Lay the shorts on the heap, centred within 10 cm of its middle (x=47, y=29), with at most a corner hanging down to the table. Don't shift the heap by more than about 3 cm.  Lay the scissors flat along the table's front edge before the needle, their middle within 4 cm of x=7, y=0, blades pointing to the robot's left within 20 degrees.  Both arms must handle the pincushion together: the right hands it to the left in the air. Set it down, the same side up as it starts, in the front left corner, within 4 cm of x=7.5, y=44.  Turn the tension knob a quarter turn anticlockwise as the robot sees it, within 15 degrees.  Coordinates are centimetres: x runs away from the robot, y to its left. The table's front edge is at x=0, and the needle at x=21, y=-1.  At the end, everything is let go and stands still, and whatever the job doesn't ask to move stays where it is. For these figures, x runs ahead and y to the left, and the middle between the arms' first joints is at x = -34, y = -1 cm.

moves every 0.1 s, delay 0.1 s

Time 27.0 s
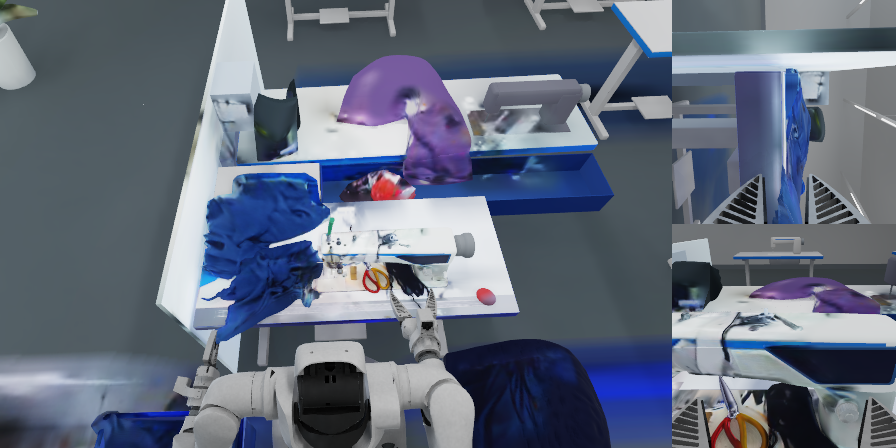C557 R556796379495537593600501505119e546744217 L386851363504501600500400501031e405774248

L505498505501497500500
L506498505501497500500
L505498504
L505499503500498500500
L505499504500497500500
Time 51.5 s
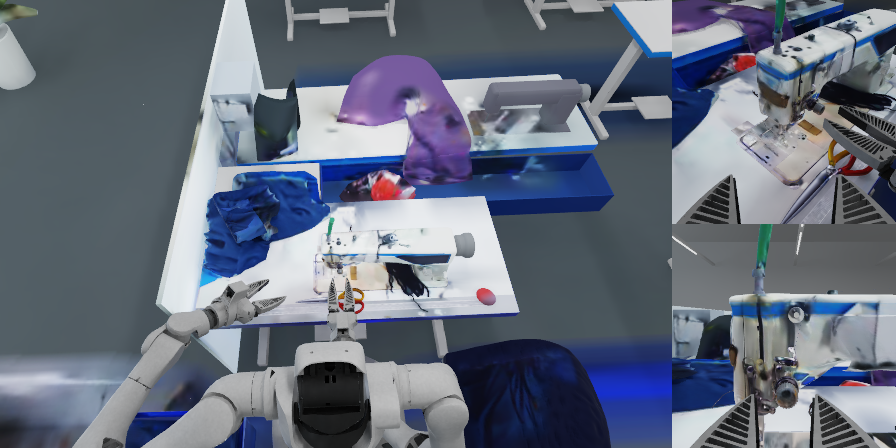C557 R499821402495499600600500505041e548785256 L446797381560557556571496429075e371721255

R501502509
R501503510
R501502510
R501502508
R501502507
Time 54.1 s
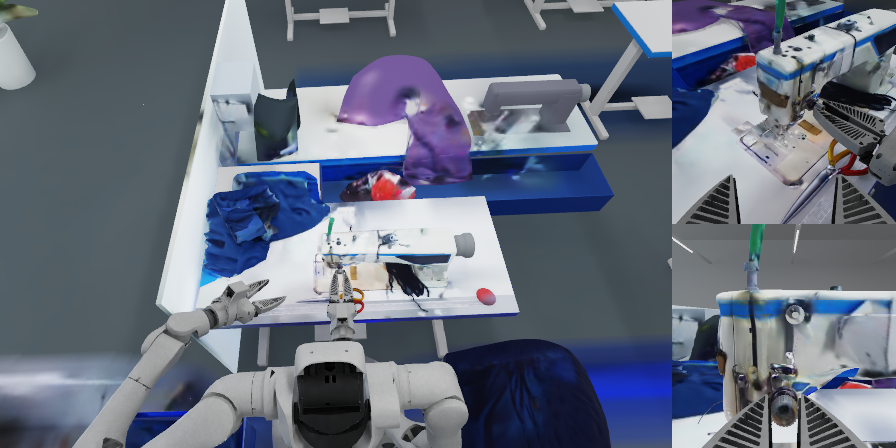C557 R499822409496500600600498504021e547787260 L446797381560557556571496429075e371721255

R500501500500499484500
R500501500500499480500
R500501500500500477500
R500501500499500476500
R500501500499500477500e497498496
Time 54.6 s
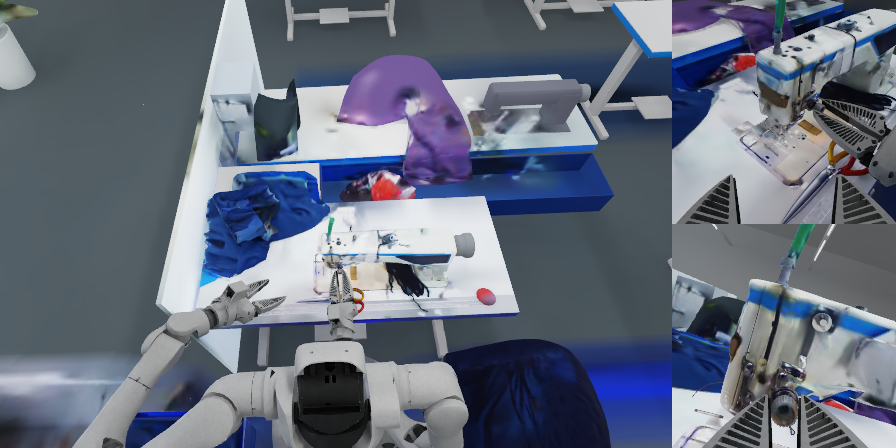C557 R499821409496500600592462504020e548787260 L446797381560557556571496429075e371721255

R501501500500500477500e496498496
R500501500500500477500
R501500500500500477500
R501500500500501477500
R501500500500501476500
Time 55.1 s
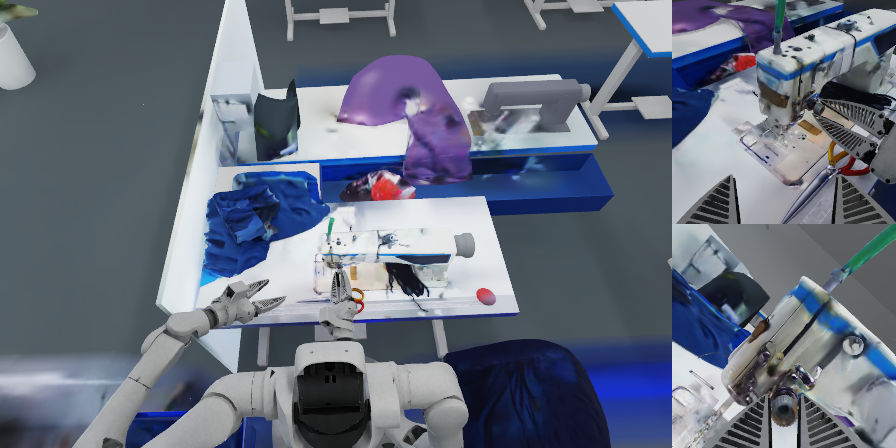C557 R499821409495500600568427503020e548787259 L446797381560557556571496429075e371721255

R501500500500500476500
R501500500500500476500
R501500500500500476500
R501500500500500476500
R501499500500500477500
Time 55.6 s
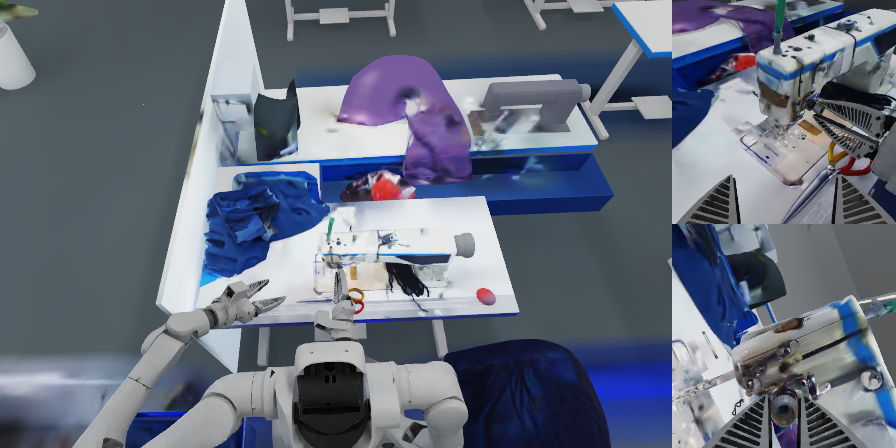C557 R499822409495501600527404502020e549788261 L446797381560557556571496429075e371721255

R501499500500500479500
R501499500501500480500
R501499500501500481500
R501499500501500489500
R501499500501500497500
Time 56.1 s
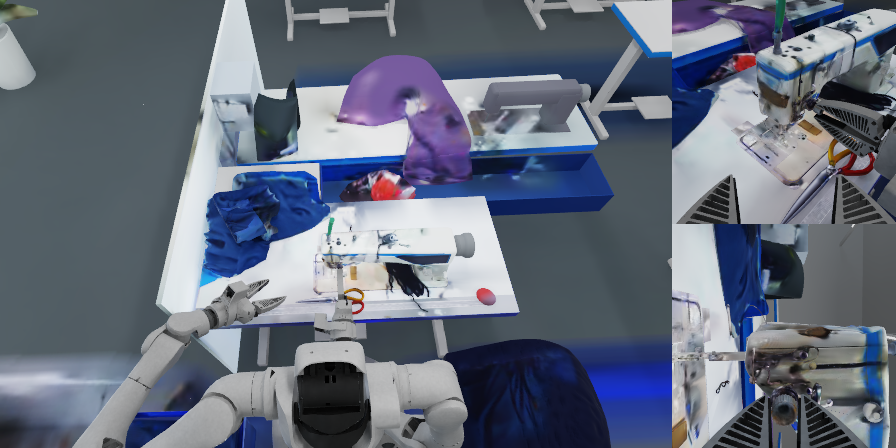C557 R499822409495501600500400501020e550789264 L446797381560557556571496429075e371721255

hold
hold
hold
R501499500500500500523
R501499500500500500523
R500499500500500500514
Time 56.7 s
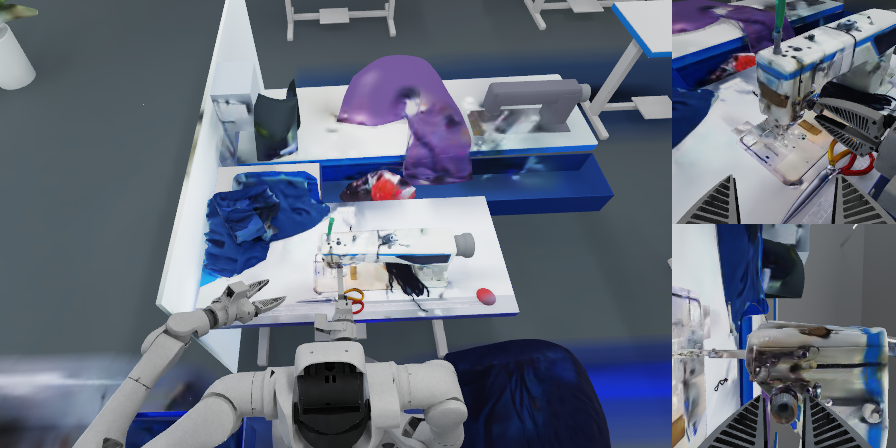C557 R499821409495500600500400500040e550789264 L446797381560557556571496429075e371721255

hold
hold
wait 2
R500499486
R501499473
R514501471501503505500
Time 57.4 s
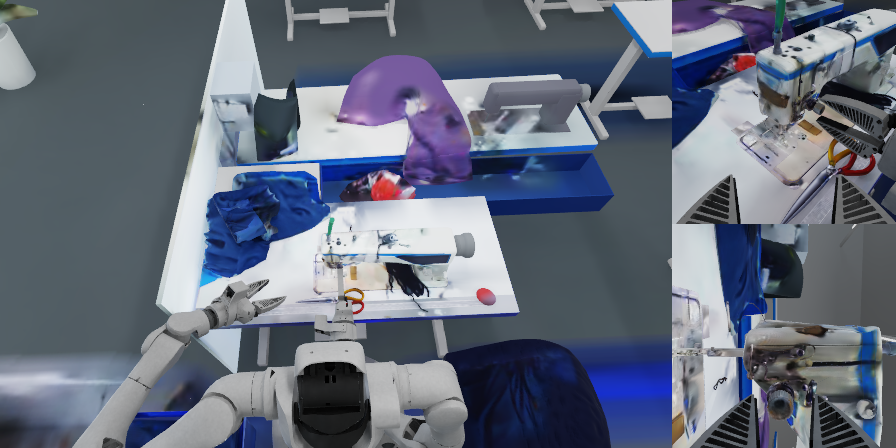C557 R500820403496500600501400500041e551787260 L446797381560557556571496429075e371721255

R525500475501506509500
R531501481501507512500
R533500484501507513500
R524500489501505510500
R524500489501505510500
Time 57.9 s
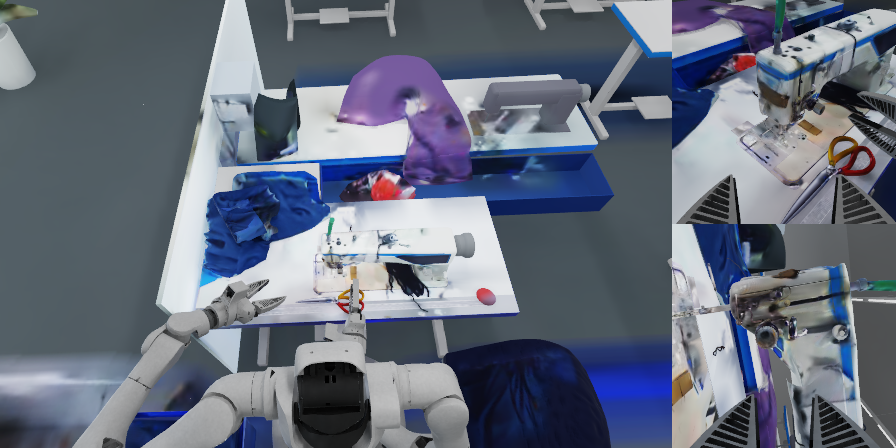C557 R514819396507498600518402497041e552783252 L446797381560557556571496429075e371721255

R531500488501506512500
R522500490501505509500
R523500490501505509500
R532500490501507513500
R523500492501505509500
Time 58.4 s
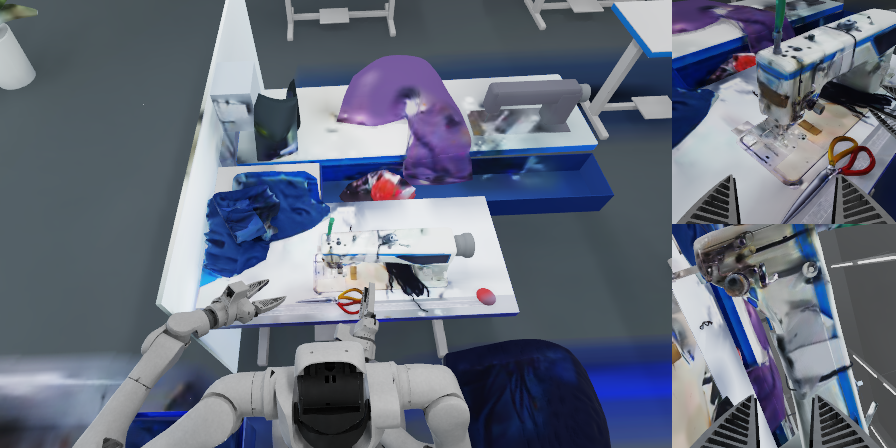C557 R529819392518499598536407492041e553780246 L446797381560557556571496429075e371721255

R523501492501505509500
R532502491501506512500e493490486
R524501492501505510500e491490487
R523505491501505511500
R533504492502507513500
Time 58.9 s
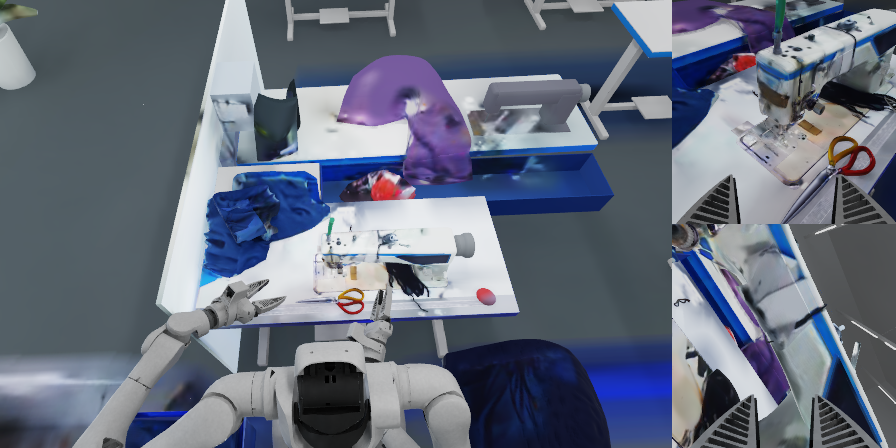C557 R541819390527501596550414487041e551776241 L446797381560557556571496429075e371721255

R526501493501506510500
R526502494501506510500e488492491
R534504494502507512500e486491491
R526505493501506511500
R526505493501506511500
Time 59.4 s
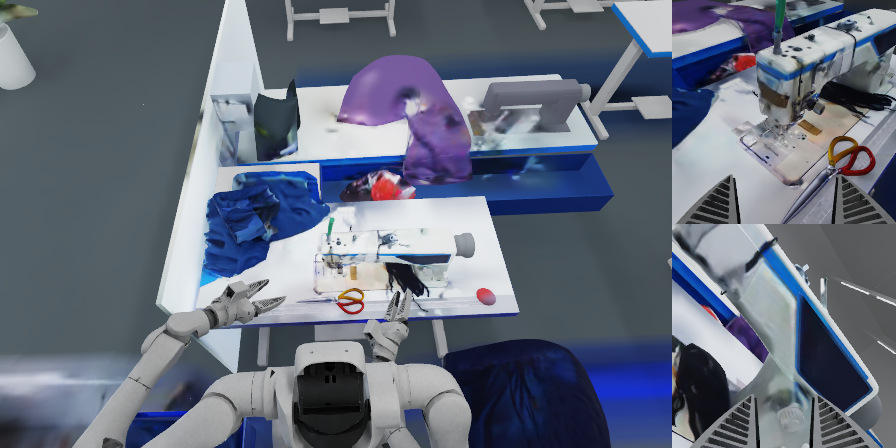C557 R557820388537505593563425479041e548773238 L446797381560557556571496429075e371721255

R533505494502507513500
R526504496501505510500
R526504496501505510500e487494496
R533505494502507512500e485494497
R525504494502506510500
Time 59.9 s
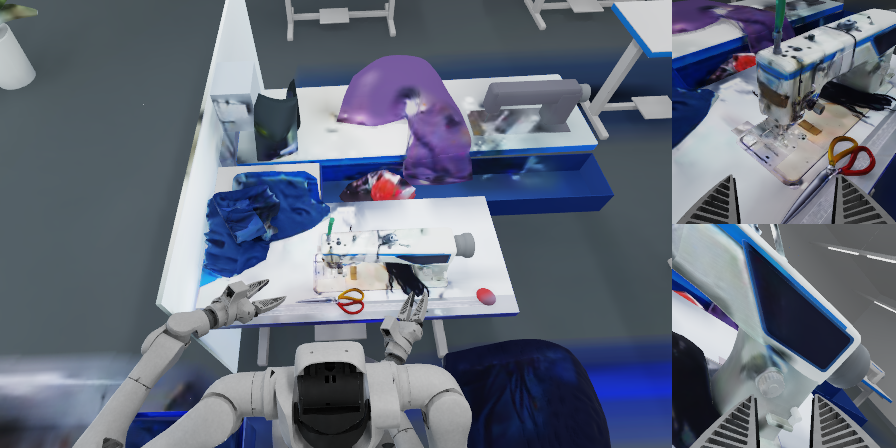C557 R572823386545511589574440470041e546772236 L446797381560557556571496429075e371721255

R525504495501505510500
R533505495501507513500
R528503495502506511500
R527503495502506510500
R533506494502507512500
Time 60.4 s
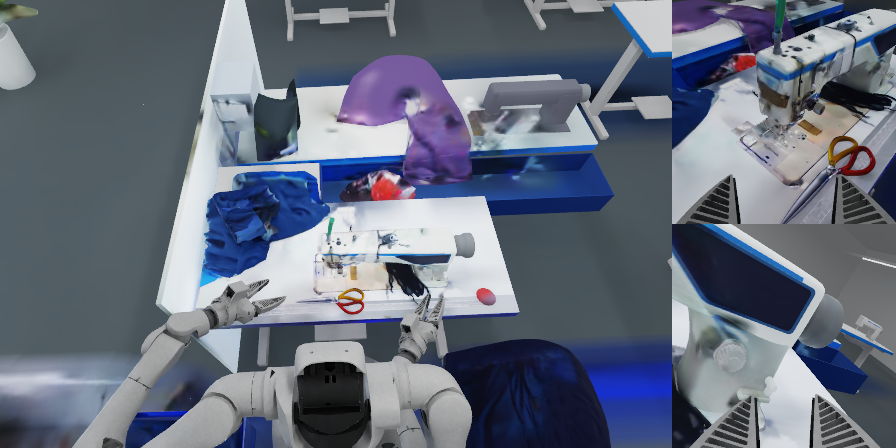C557 R586825385551519584580455461041e544771236 L446797381560557556571496429075e371721255

R530504495502506511500
R529505495502506511500
R533508495502508513500
R525506496502506510500
R524506497502506509522
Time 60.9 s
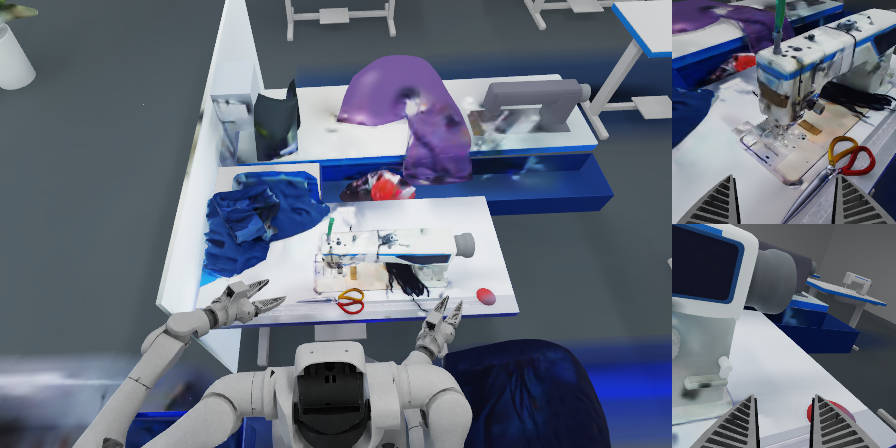C557 R602828383555528578583472451041e542772238 L446797381560557556571496429075e371721255

R531510495502507512522
R521506497501505508512
R519507498501504508523
R523510497502505510522
R522508497502505508512
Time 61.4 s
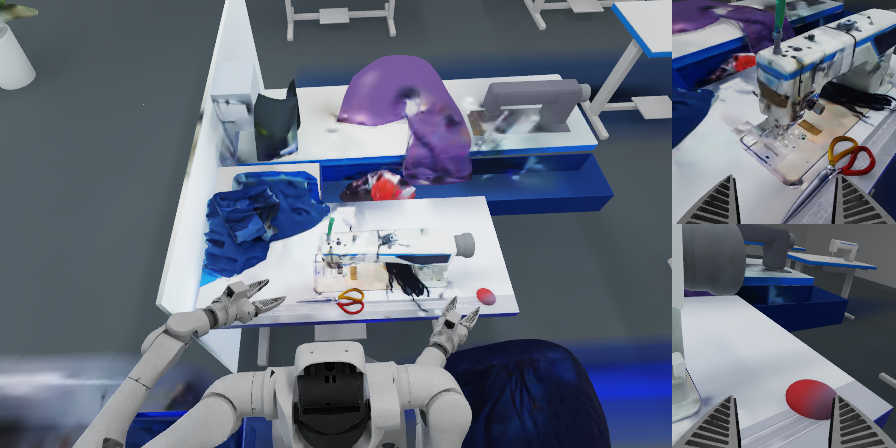C557 R615833381557537573581488443082e541774241 L446797381560557556571496429075e371721255

R517508498501504507523
R514507498501504506522
R511505499501503505512e508504503
R510504499501502505500e510503501
R510503498500502503500
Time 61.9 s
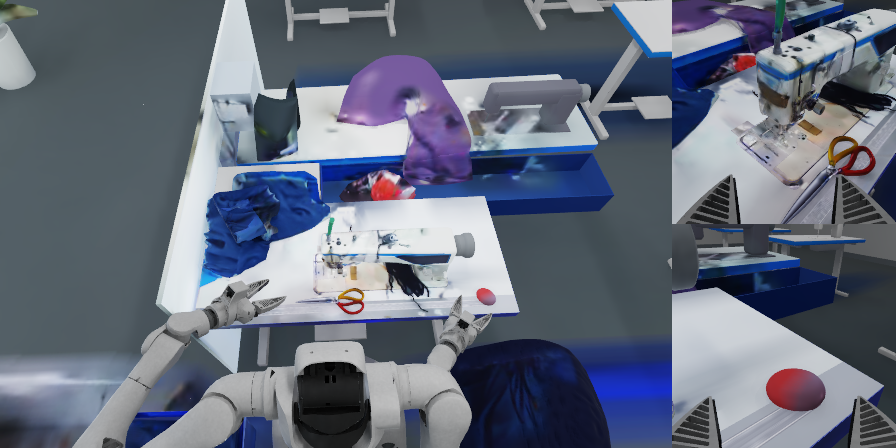C557 R621836381557541571579496439103e542777243 L446797381560557556571496429075e371721255

R507503499500502502500
R506502500501502502500
R507503499501502503500
R507504498500502503500
R506504498e506501500
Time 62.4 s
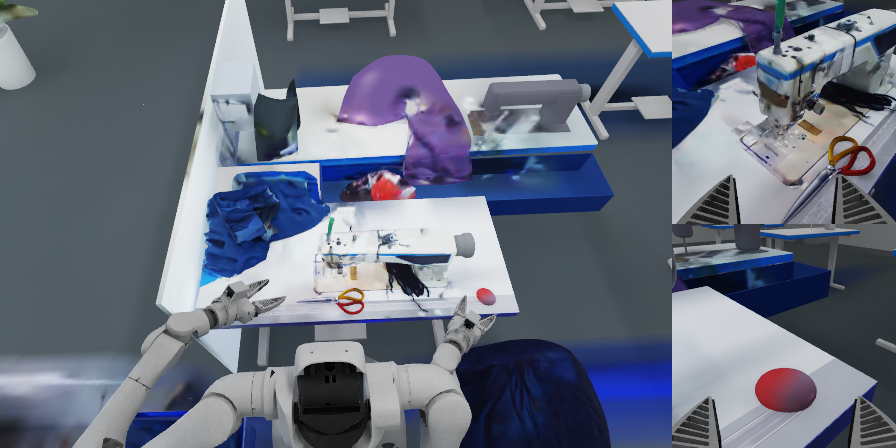C557 R624837381557543570577499437103e544778244 L446797381560557556571496429075e371721255

R504502499e507500499
R503501499
R502501498
R502501498
R502501498
R501501498
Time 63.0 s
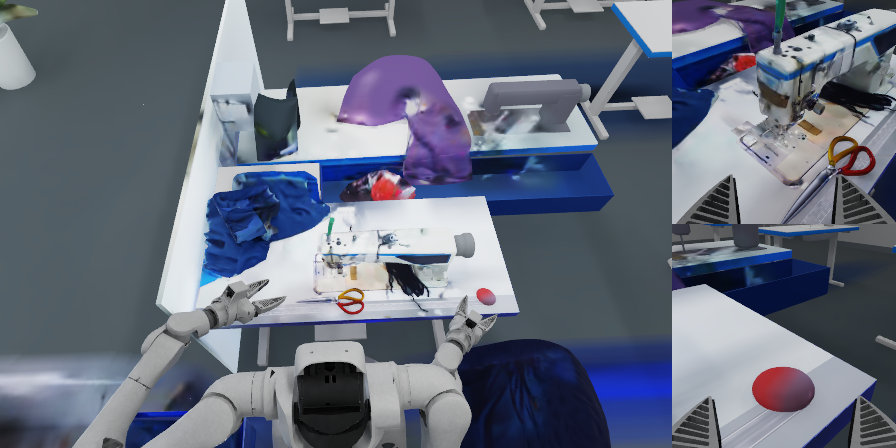C557 R624837381557543570577499437103e545778245 L446797381560557556571496429075e371721255

R501501498
hold
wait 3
R506509509501502501500
R512518519501504501500
R515516525501504500500
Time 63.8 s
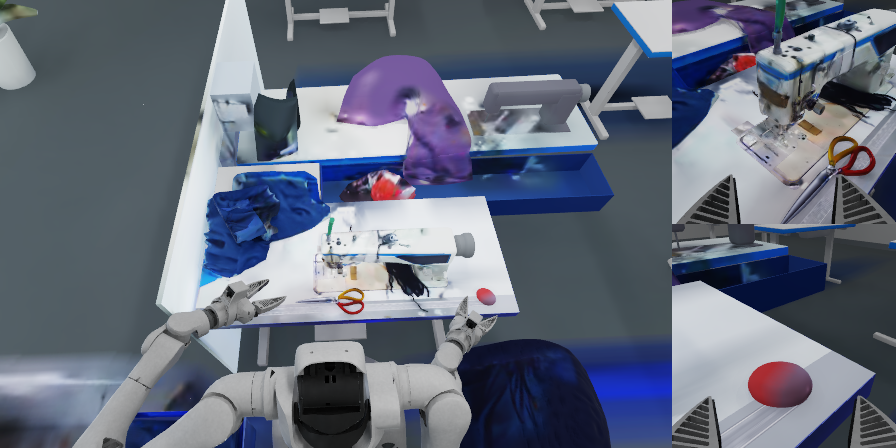C557 R627842383559544567575500434103e545780248 L446797381560557556571496429075e371721255

R514510523
R510504515501501499500
R509502513
R510503513
R509503513
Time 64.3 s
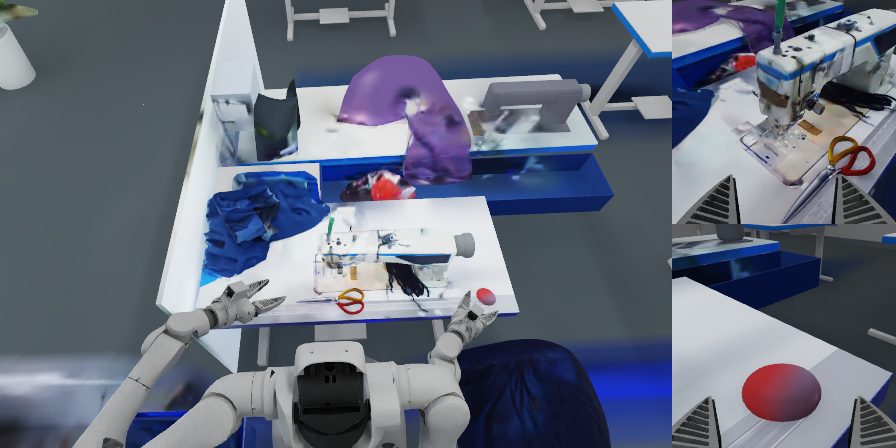C557 R632847390561544566573500432103e546786257 L446797381560557556571496429075e371721255

R505501509
R504500508
R504501507
R504500507
R503500507
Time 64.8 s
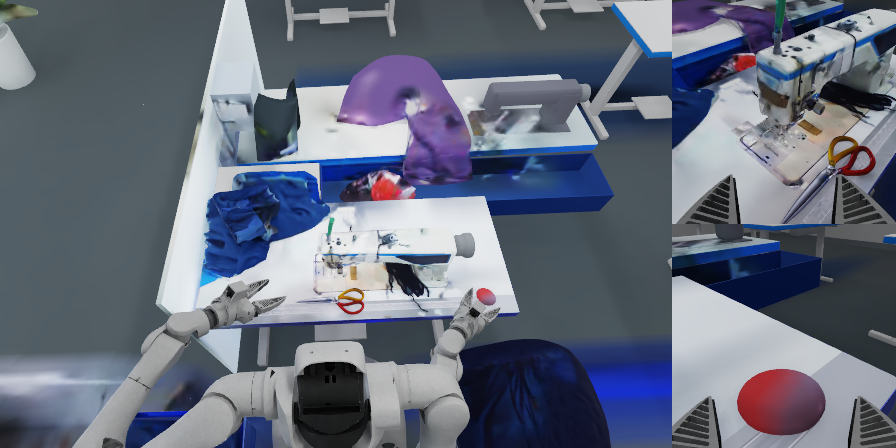C557 R634849393561544566573500432103e548788261 L446797381560557556571496429075e371721255

R503501507
R503501507
R504500507
R502499506
R500498504500500500460
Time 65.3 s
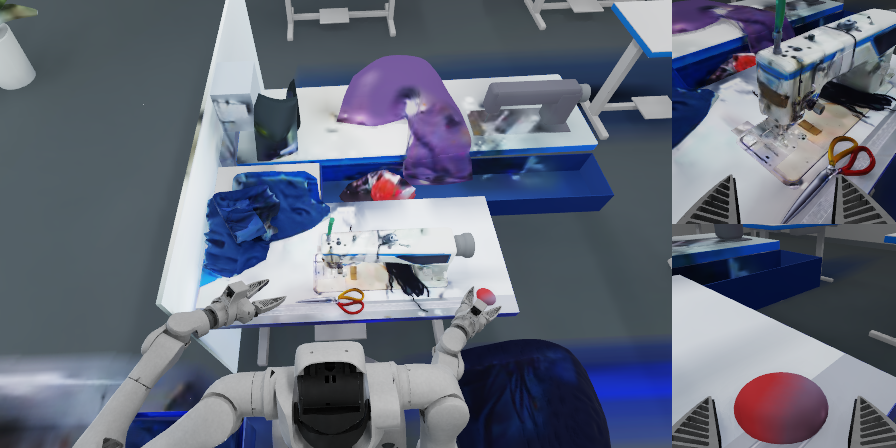C557 R636850394561544566573500432103e549788263 L446797381560557556571496429075e371721255

R500498503500500500460
R500498503500500500460
R499499502500500500460
R499499502500500500460
R500499502500500500460
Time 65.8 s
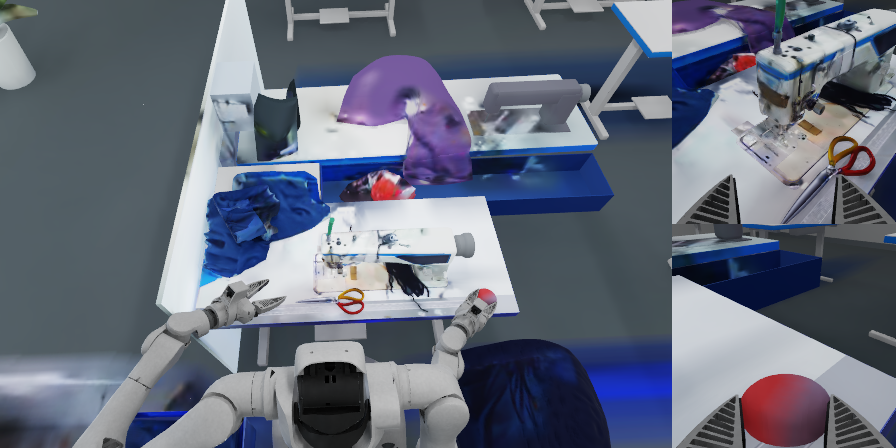C557 R636850395561544566573500432064e549788263 L446797381560557556571496429075e371721255

hold
hold
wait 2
R494486499500496498490
R489471499501493496490
R486469497500491495490
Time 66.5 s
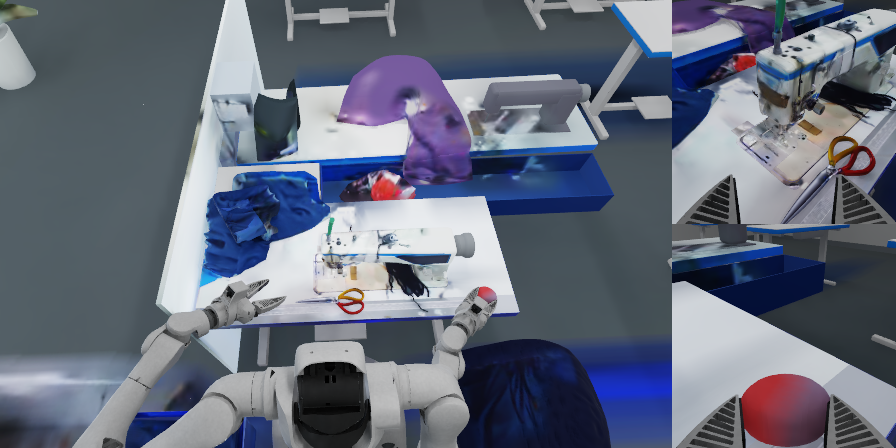C557 R634843396559541569576499435064e550787260 L446797381560557556571496429075e371721255

R478477496500490495490
R470482496500490494490
R470485496500491494490
R469489497500491495490
R466492497500491495490
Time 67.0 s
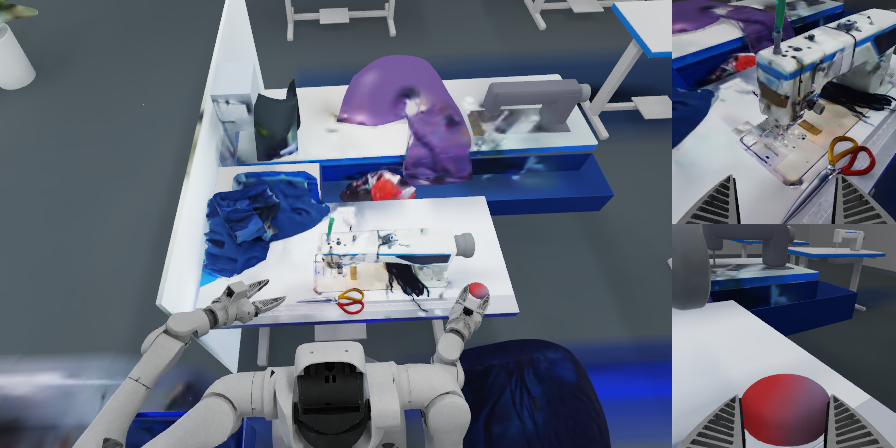C557 R621833394551536578585492448064e552781249 L446797381560557556571496429075e371721255

R464493497500491495490
R476496497500494497490
R476496497500494497490
R467494498500492495490
R463493498500491495490
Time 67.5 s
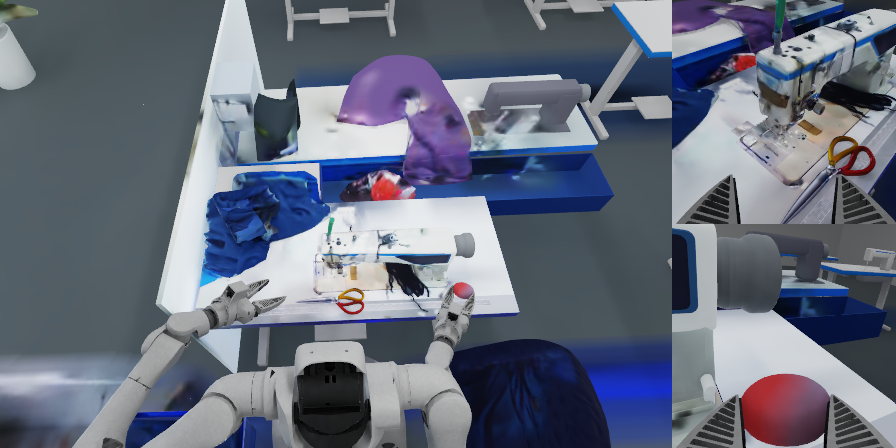C557 R605830393543532585590486459064e552776241 L446797381560557556571496429075e371721255

R477496498500494497490
R477496498501494497490
R467494499501492495490
R463495497500491495490
R478498497500495497490
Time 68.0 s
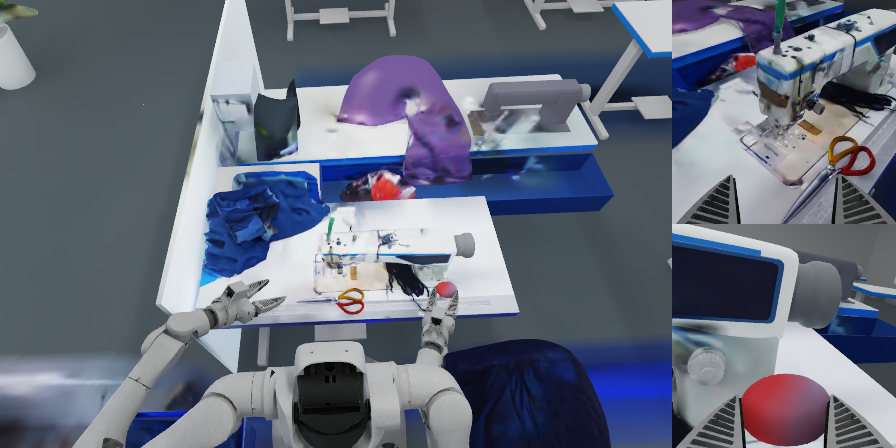C557 R590827392534528590594480471064e553772236 L446797381560557556571496429075e371721255

R477496498500495497490e498494494
R468495499500492495490
R463495498501491495490
R476497498500494497490
R477499498500495497490
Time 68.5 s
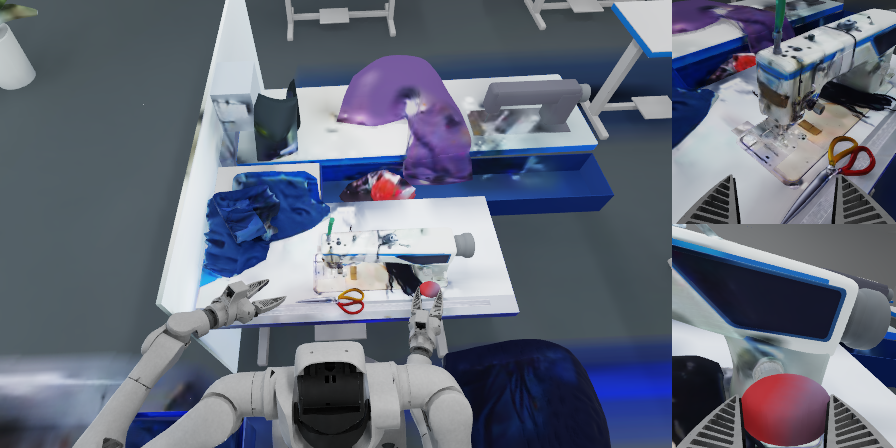C557 R577825391526525593595474481064e554769233 L446797381560557556571496429075e371721255

R467497499500492496490
R463497499500491495490
R476498499500494497490
R476497499501495497490
R467496500501492496490
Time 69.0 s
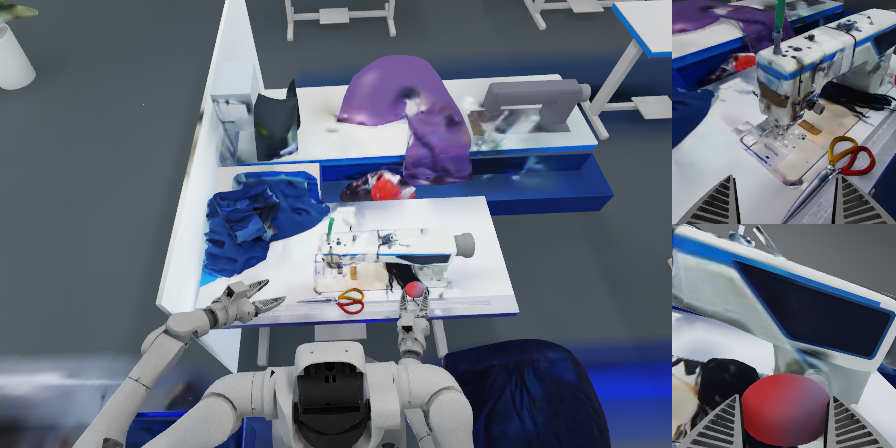C557 R561823391516522596594467492064e556767232 L446797381560557556571496429075e371721255

R463497500500491495490
R476499499500494496490
R476499500500494497490
R467498501500492496490
R462498501500491495490
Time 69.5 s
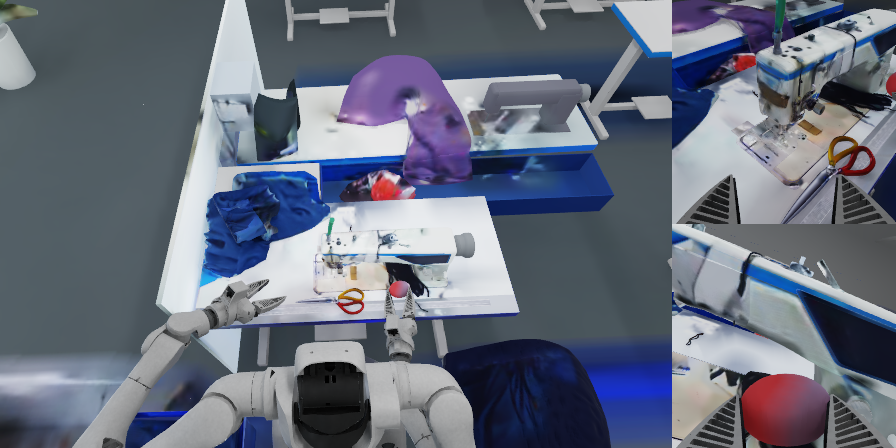C557 R547822390506521598592462503064e558767231 L446797381560557556571496429075e371721255

R476498501500494497490
R476499501501494497490
R466498501501492495490
R462499501500491495490e498503503
R476500501500495497490e497502502
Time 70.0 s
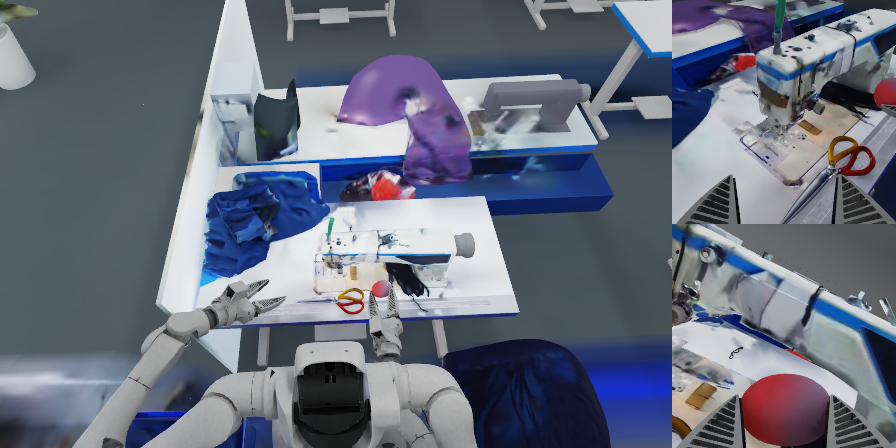C557 R531821390494520598588455514064e559768232 L446797381560557556571496429075e371721255

R476498502500495497490
R468498502500492495490
R463497502501491495490
R476498501501494497490
R476500501500494497490
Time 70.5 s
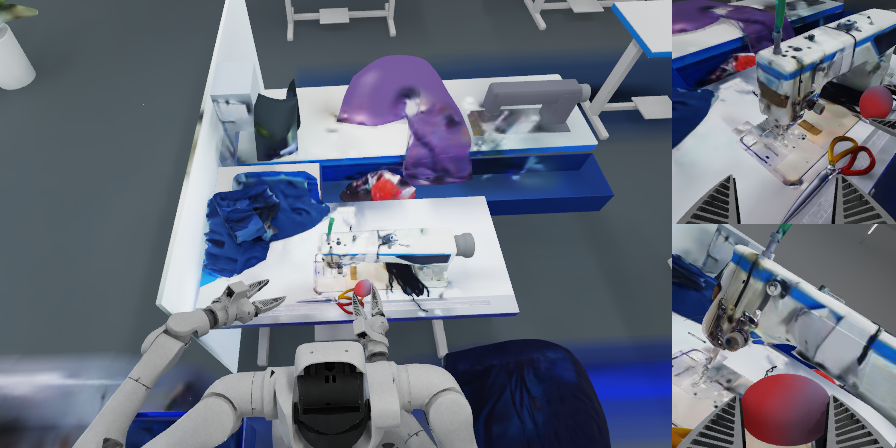C557 R517819391485519597583449523064e559769234 L446797381560557556571496429075e371721255

R467500500500492495490
R462498501500491495490
R476498501500495497490
R477497502501495497490
R468497503501492495490
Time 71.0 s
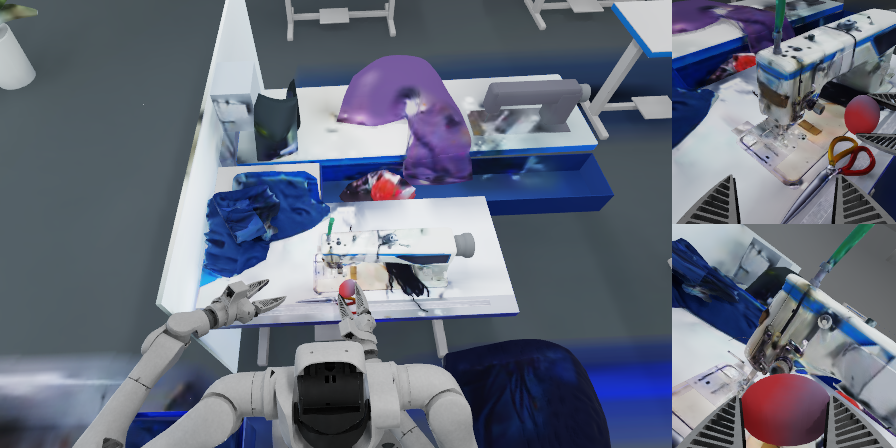C557 R504818390476520595577444531064e559772236 L446797381560557556571496429075e371721255

R463498503501491495490
R475498502500494496490
R474498503500494496490 L503503504
R467496505501492496490 L505505508
R464494507501491495490 L507505511
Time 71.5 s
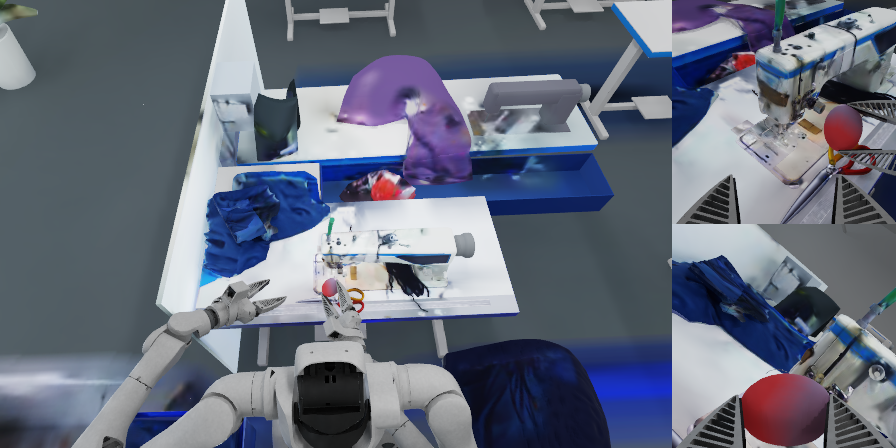C557 R485816391464521591567438541064e558776241 L448799382560557556571496429075e370722258

R479498505500495496490 L505502507
R479496506500495497490 L505502507
R469494507501493496490 L506505510
R468491510501492496490 L507505511
R481496507500495497490 L504502507
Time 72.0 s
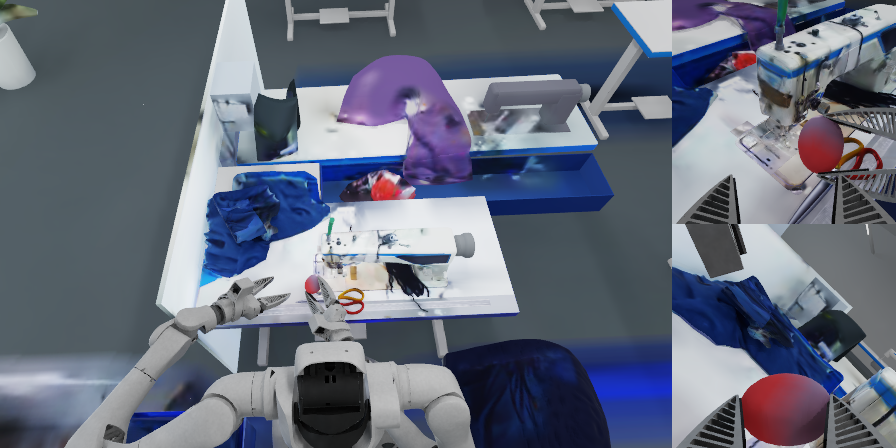C557 R472814394456523586558434548064e556781247 L450802386560557556570496429075e368722264

R485496506501496497490 L503501506
R482496504501496497490 L504502506
R482497505500496498490 L504502506
R486498504500496498490 L503501505
R489498503500497498490 L502501504
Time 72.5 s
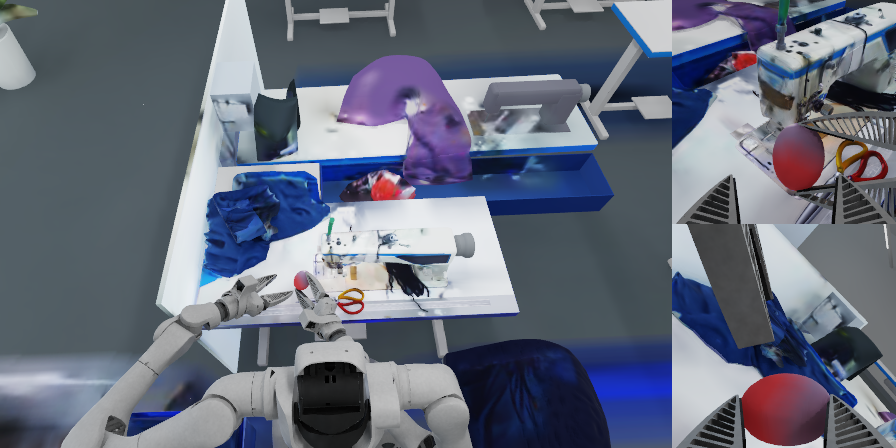C557 R465812396451524584552431550064e554784252 L452803388560557556570496429075e368722267

R490500502e494502504 L502501503
R492500502500498498490 L502500503
R493501501 L501500503
R493500501 L501500502
R493501500500498499490 L501500502
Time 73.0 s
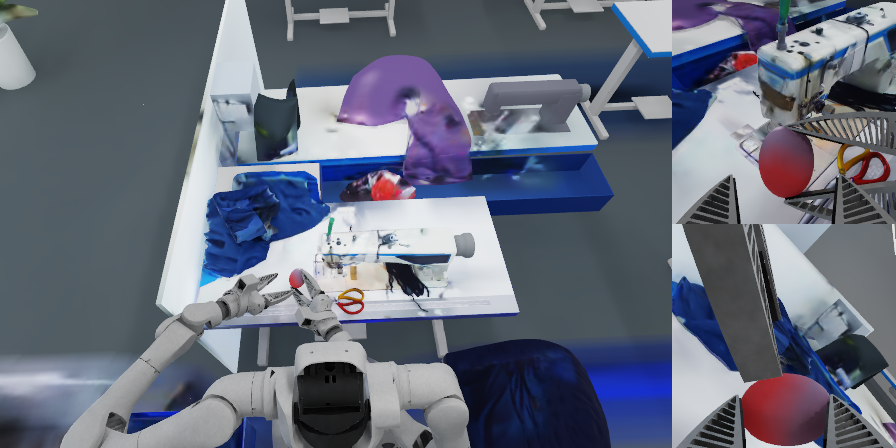C557 R462811397450525583550430551064e553785255 L452803389560557556570496429075e367722269

R493501500 L502500502
R495501500 L501500502e500507501
R496501499 Le501507500
R498502499 L499499503
R498503499
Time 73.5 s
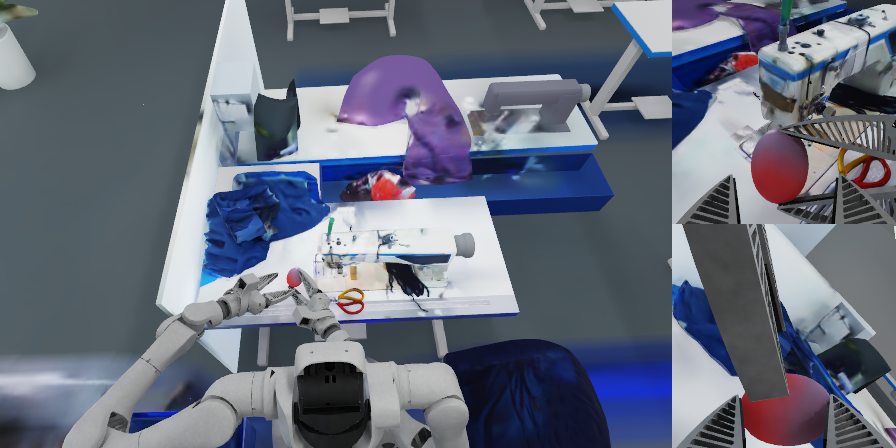C557 R460811398449525582549430552064e552785256 L453803390560557556571495429075e368723269

R499503498
R499503498
R499502499
R499502499
hold
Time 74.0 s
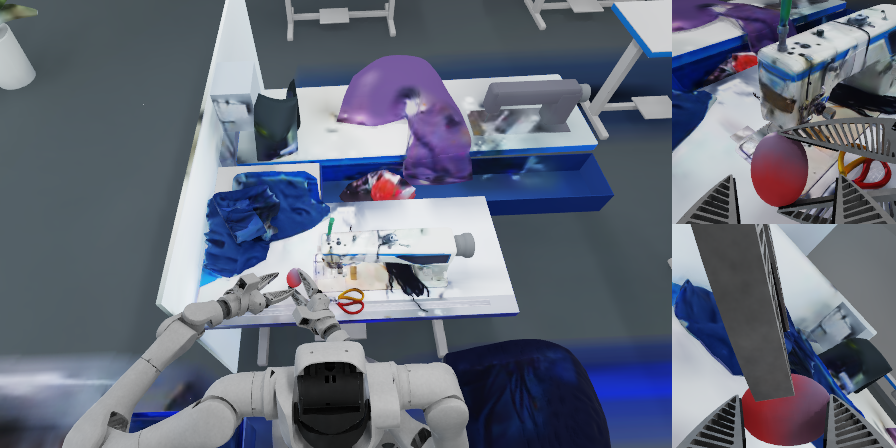C557 R460811397449525582549430552064e552785256 L453803390560557556571496429075e367724271

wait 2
L502503504
L505506508
L508505511
L510504511
L510504511
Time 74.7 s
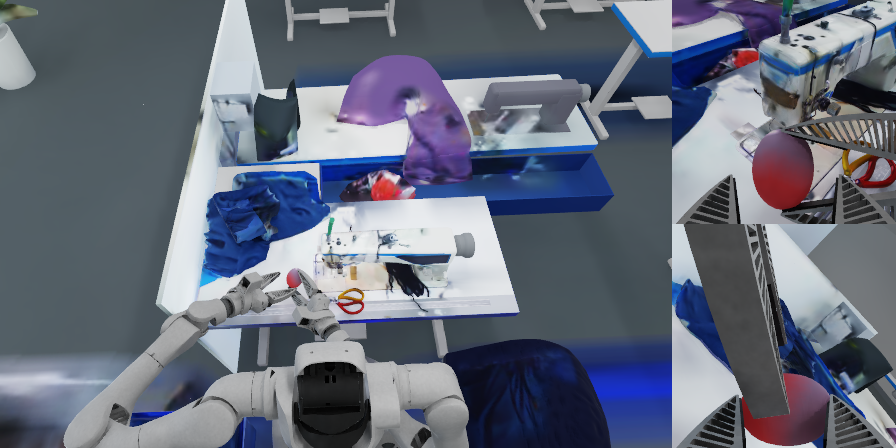C557 R460811397449525582549430552064e552785256 L455808393559558556571496429075e367724276

L511504511e501507516
L511504510e501511513
L507498513
L505498511
L504498506
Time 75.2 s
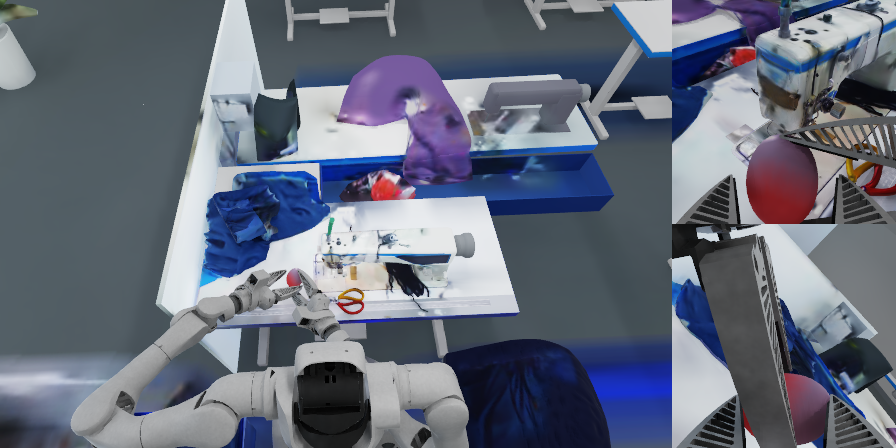C557 R460811397449525582549430552064e552785256 L458811397560558556570496429075e367726282

L504498505e501514499
L505500504e501519497
L505495508
L505497506
L504500505
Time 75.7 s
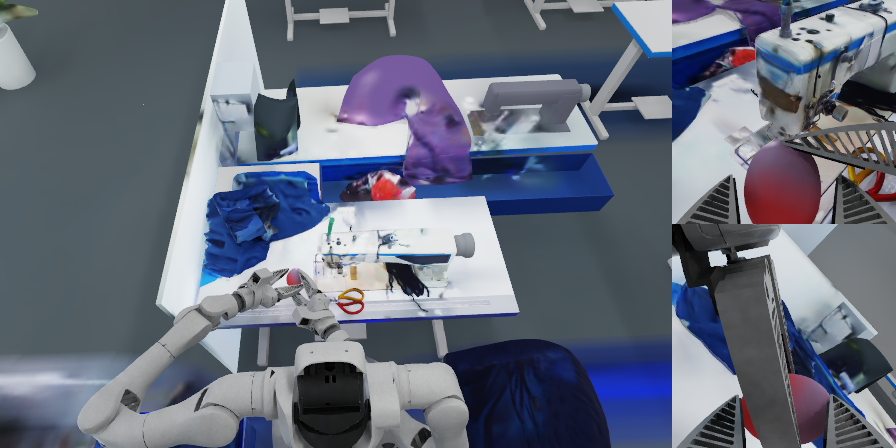C557 R460811397449525582549430552064e552785256 L460813398560558556570496429075e367731283

L503499505e502516498
L502497504500500500460e502517495
L502494504500500499460
L503495501501500499460
L503496500501500499460
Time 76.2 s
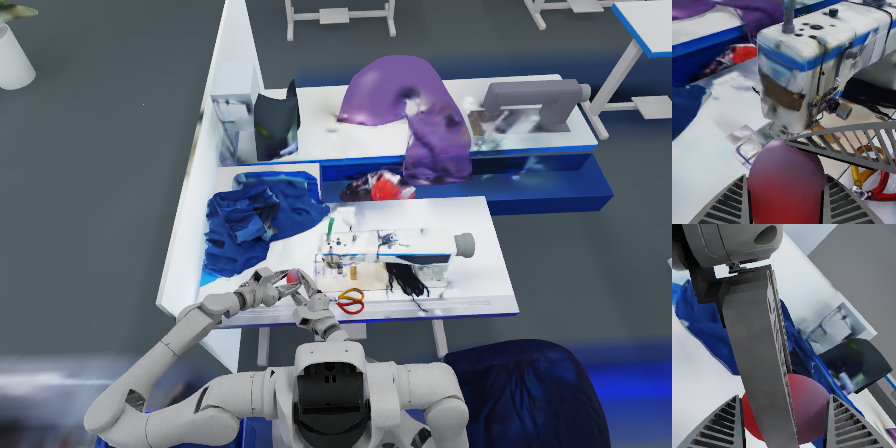C557 R460811397449525582549430552064e552785256 L460814399559558556571496429055e368734283

L503496500501500499460
L503496500500501499460
L503496500
L503497500
L502498500
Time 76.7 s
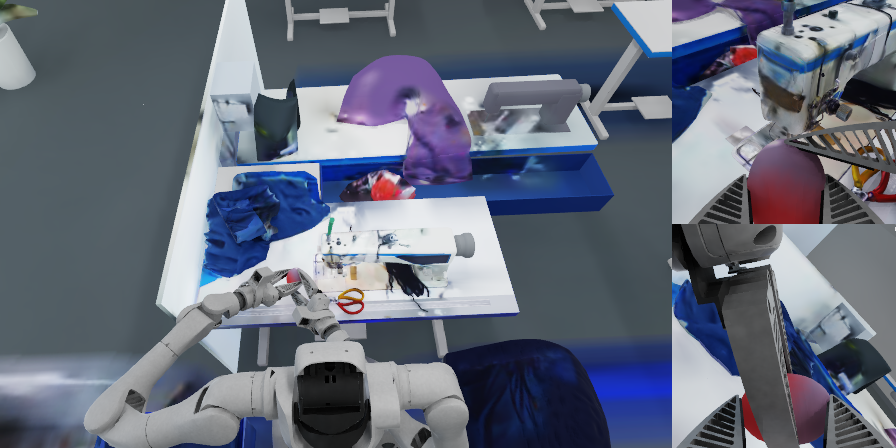C557 R460811398449525582549430551064e552785256 L460813399559558556570496429055e368734283

L502498500
L502498500
L502499500
R499502499 L502499499
R499502499 L502499499
R499502499
R499502499
R499502499
R499502499
R499502499
R499502499499499500530
R499502499499499500530
R499502499500499500526
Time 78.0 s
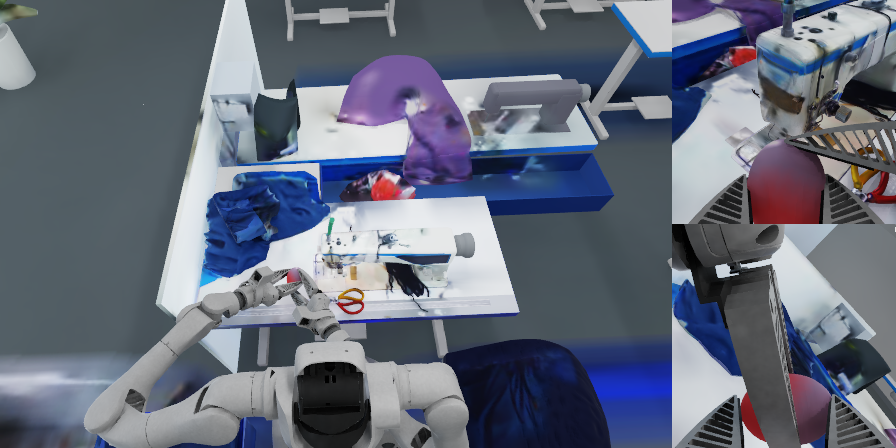C557 R460811397448525582548430552089e552785256 L461812399560557556570495429055e368734283

R501499501500500500505 L498503500
R501499501 L497503500
R501499501 L497502500
L498502500
R508495488 L489496493
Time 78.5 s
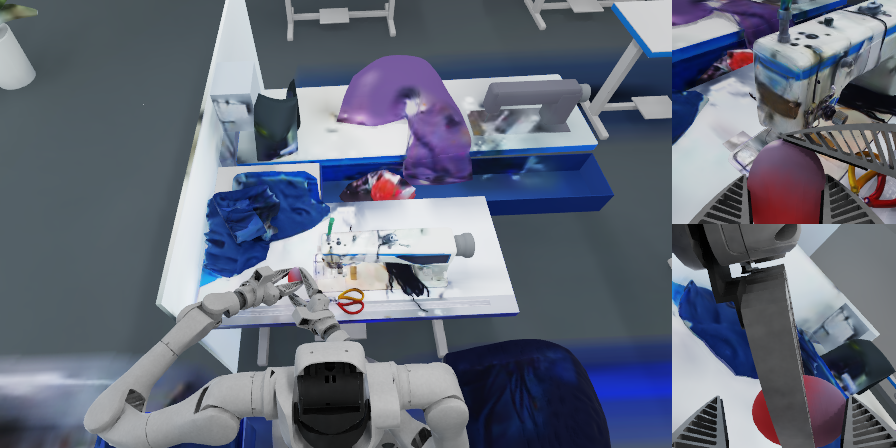C557 R460812397448526582548430553091e554784254 L461812399560557555570495429055e368734281

R516492476 L479488486500499501490
R518494471 L480493478
R519493472 L475504481495496502490
R522491472 L467509488494492504490
R520492475 L470509491495493504490
